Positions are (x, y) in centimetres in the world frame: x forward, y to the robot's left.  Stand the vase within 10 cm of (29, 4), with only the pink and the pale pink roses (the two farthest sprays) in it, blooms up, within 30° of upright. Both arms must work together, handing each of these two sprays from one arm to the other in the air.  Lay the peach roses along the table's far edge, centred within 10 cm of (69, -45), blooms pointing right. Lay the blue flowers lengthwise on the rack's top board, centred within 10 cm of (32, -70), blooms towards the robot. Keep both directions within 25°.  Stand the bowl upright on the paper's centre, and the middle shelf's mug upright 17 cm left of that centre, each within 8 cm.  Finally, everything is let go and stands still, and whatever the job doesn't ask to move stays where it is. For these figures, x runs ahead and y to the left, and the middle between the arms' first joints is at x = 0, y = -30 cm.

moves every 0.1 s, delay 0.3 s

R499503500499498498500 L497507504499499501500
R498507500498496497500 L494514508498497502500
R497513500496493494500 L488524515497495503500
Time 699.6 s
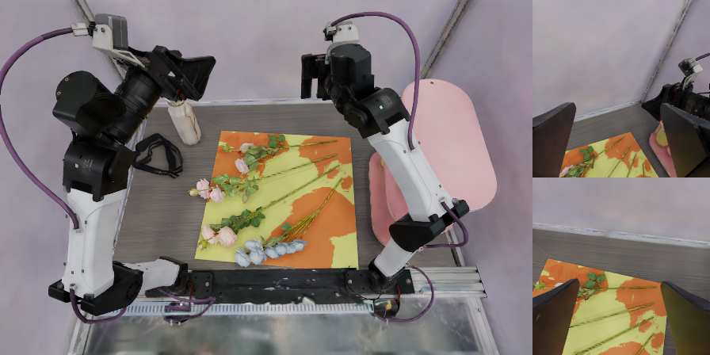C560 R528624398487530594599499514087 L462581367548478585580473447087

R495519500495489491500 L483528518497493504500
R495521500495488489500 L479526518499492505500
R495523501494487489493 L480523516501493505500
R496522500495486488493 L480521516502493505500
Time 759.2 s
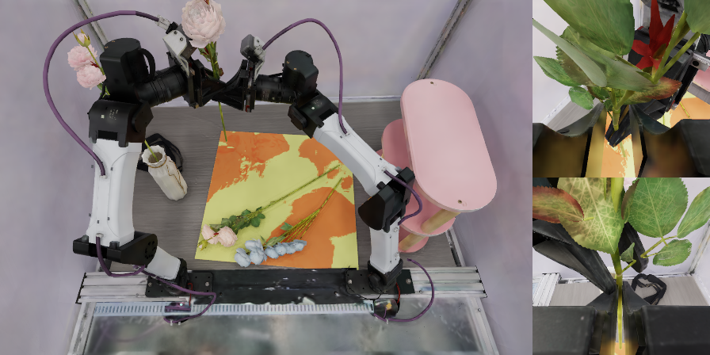C560 R462619378401488506506502600004 L470608380577516562562509422013

R498502500 L499497498
R498503500 L499498498
R498503500 L499498498
R498503500 L499498498
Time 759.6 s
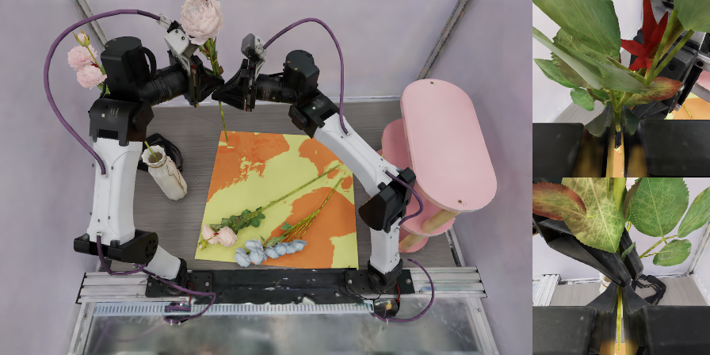C560 R463618378401488507507502600004 L470608380576516562562510422003

R498502500 L499498498
R498502500 L499498498
R498502500 L499498499
R498502500 L499498498
R499502500 L499498498
R499502500 L500498498
R499502500 L500498498
R499502501 L500498498
R499502500 L500498499
R499502501 L500498498
R499502501 L500498498
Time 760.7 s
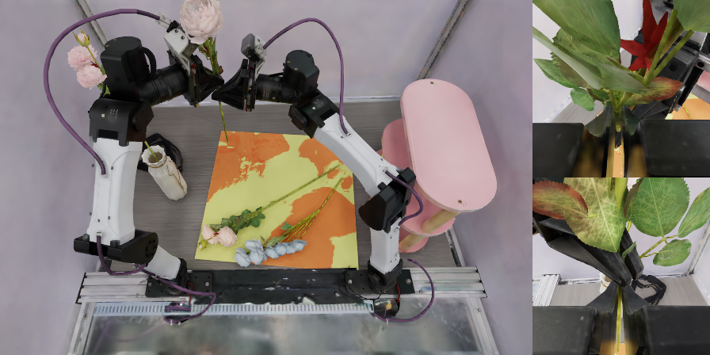C560 R463618377401488507506502600004 L470608380576516563562509422003

R499502501 L500498499
R499502501 L501498499
R499502501 L501498498
R499502501 L501499499
R499502501
R500502501
R499502501
R499502501
R500502501
R500502501
R500502502
R500502501
R500502502499500499540
R500503502499501499540
R500502502498501499540
R503499503497502500510 L499503502
R505495503497502500506 L498505503
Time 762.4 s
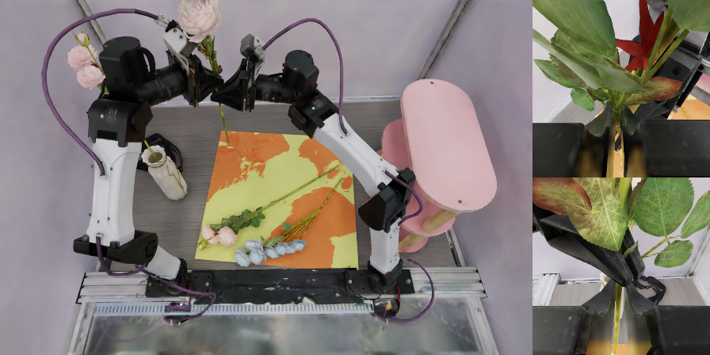C560 R462618377401488505505500600025 L470607380576515563562508422003

R505495502498502501500 L498505504
R505495501 L498505503
R503496500 L499505503
R507496499 L492505502500497502498
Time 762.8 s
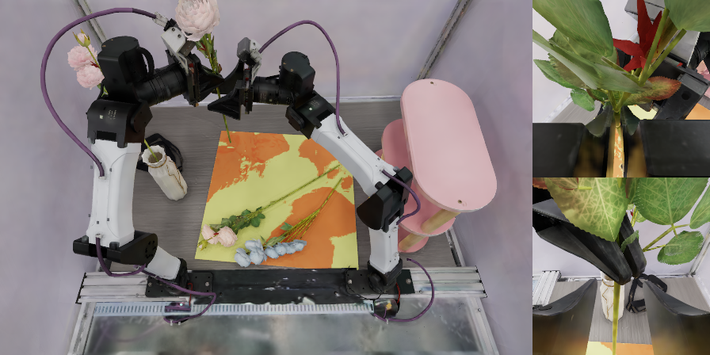C560 R461620377401489504504500600049 L470606379577514562562508422003

R511497499 L485504502500494501498
R516498499 L470503500500488500498
R521496498 L457500499501483499498
R520491496502500502500 L458496499502483498498
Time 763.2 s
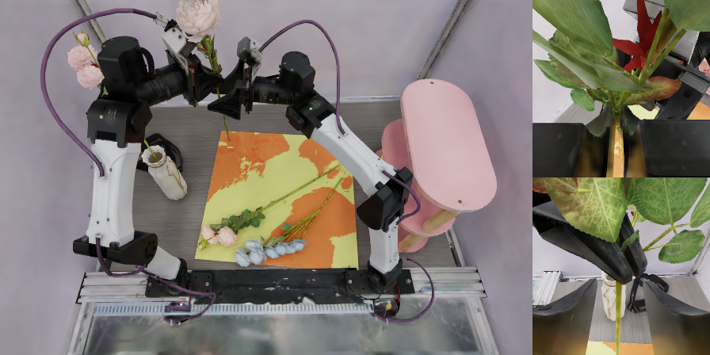C560 R461620377401489504504501600049 L470606379577514562561509422003

R518487494503500503500 L457493499503482498498
R515487493504499503500 L457494500502482497498
R513491493503499503500 L456499503500481497498
R510493494503499502500 L452500504500480496498
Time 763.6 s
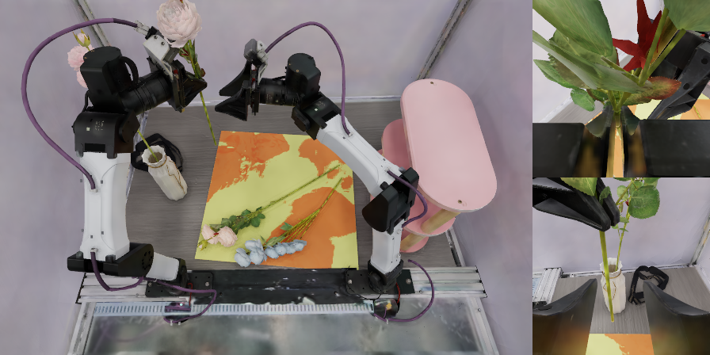C560 R465622378401491507507504600049 L459607378568514572571510431003

R508493495503499502500 L452499503500480496498
R506493495503499502500 L454499502501480496499
R505493495503499502500 L453497501501480496498
R505493495503499502500 L453498501501480496498
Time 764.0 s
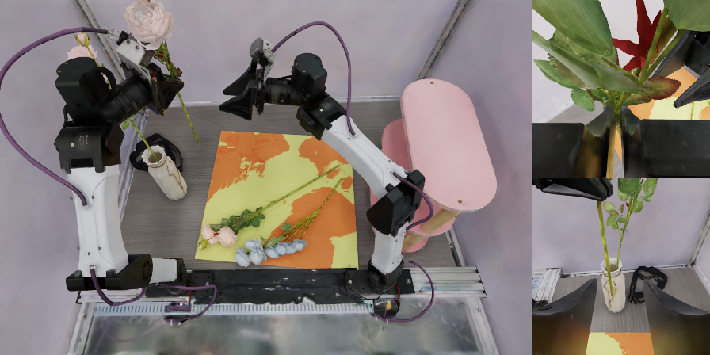C560 R468621378401491507507504600049 L446606377555512583582511444003

R506492495503499502500 L453497502501481496498
R505492496503499502500 L457499503501482496498
R504493497502499502500 L463500503500485496499
R501496499 L469501503500487496499
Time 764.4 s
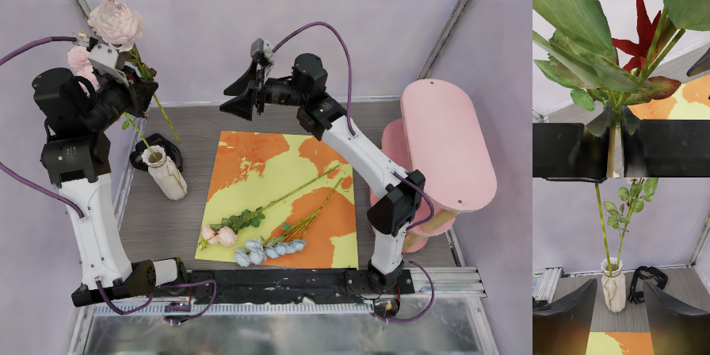C560 R468621377401490507506504600049 L432605376538509592592511461003

L473500502500489496498
R499504502 L478500502501491496499
R498505502 L482499502501492497499
R499505502 L484499502501493497498
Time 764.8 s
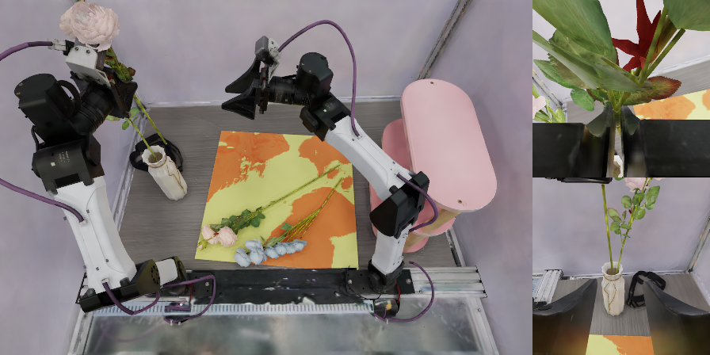C560 R470618376401488505505501600049 L421604375525508597596510475003

R499504502 L485499503501494497499
R499504502 L484500503501493497499
R499503502 L484500503500493497499
R499503502 L486500502500494497499
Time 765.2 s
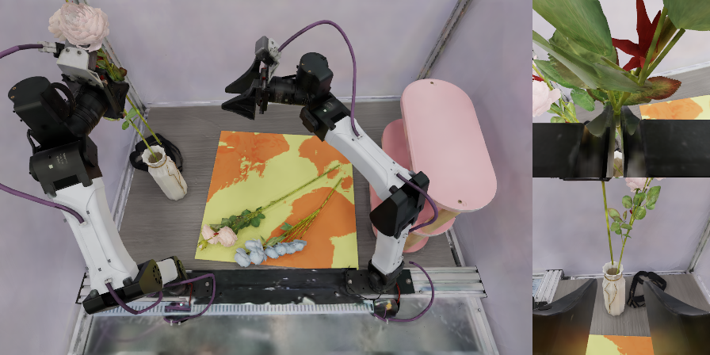C560 R469618376401488505505501600049 L417604375519507598598509480003

R499503501 L489499502500495498499
R499503501 L491499503500496498499
R499503501 L494499503500497498499
R499502501 L494499503500497498499
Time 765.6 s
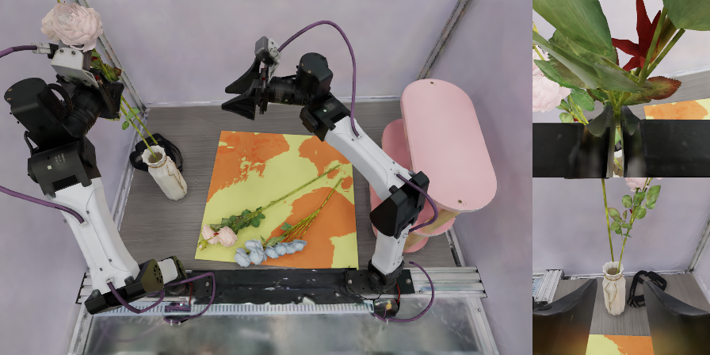C560 R469618376401488505505501600049 L414604375515507599598509484003

R499503501 L494499503500497498499
R499502501 L494499503500497498499
R499502501 L495499503500498498499
R499502501 L496499502
R499502501 L497499502
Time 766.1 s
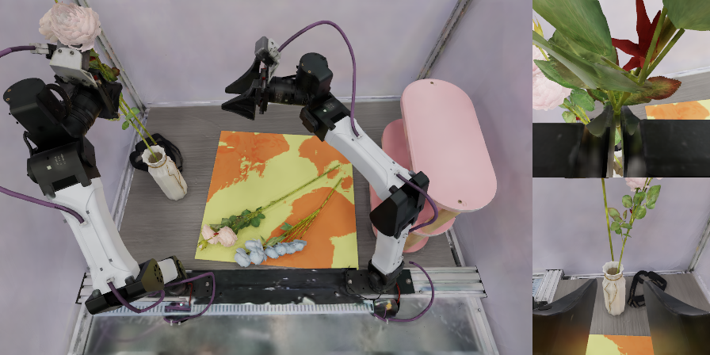C560 R469619376401488505505501600049 L413604375514507599599508485003

R499502501 L499498501
R499502501 L500497500
R499502501 L501497499
R499502501 L501497499
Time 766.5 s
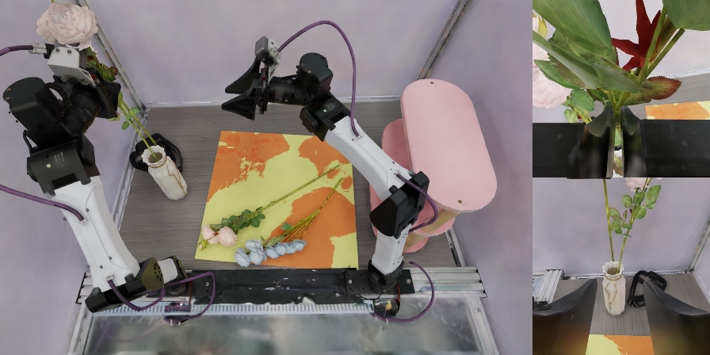C560 R469619376401488505505501600049 L412605376513508599599506487003

R499502501 L501498499
L501498499
L501498499
hold
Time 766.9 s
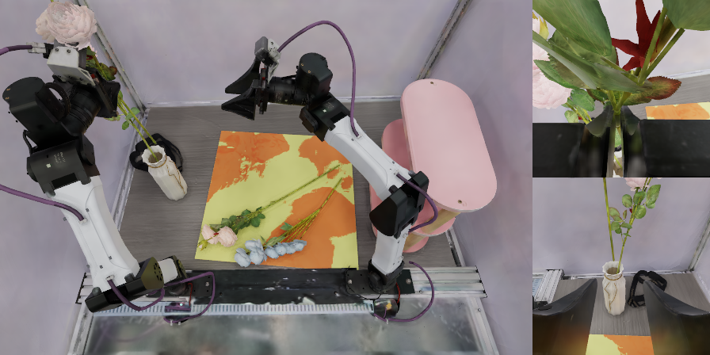C560 R469619376401488505505501600049 L412605376513507599599506487003

hold
hold
hold
hold
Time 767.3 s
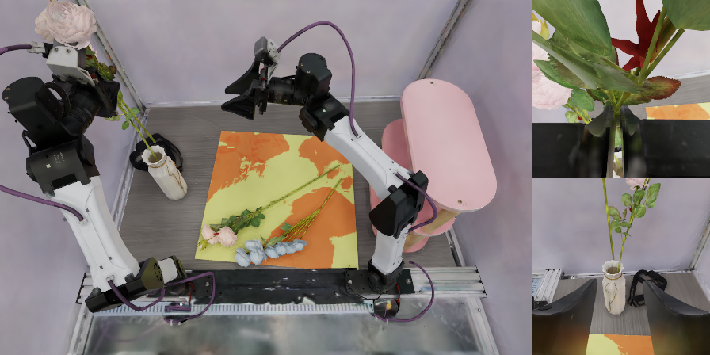C560 R469619376401488505505502600049 L412604376513507599599507487003

R502502498499503499500 L499504500
R504505497498505498500 L498506499
R508513492494511496500 L495514498
R514515488492517494500 L493522497
R520511482492522494500 L494532497
R522504478494524494500 L496534498
R524507480494526494500 L500538499500502501499
